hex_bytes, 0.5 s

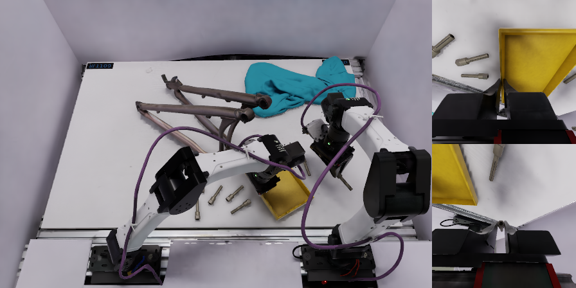R 343 856 409, 5 100 -8, 81 0 58, 17. L 120 916 371, -13 97 19, 86 1 51, 8. Camera 953, -2 86 51, 100 2 0

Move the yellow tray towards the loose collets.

800800800800800800FFF7FC7FE8A48127E47E1FFF
